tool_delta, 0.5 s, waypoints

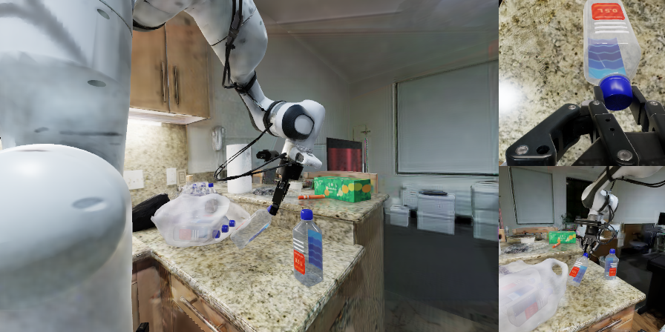R 75 167 641, -37 93 9, 29 2 96, 31. Camera 319, 0 4 100, 100 4 0

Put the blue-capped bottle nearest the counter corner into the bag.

R535601527507563487470
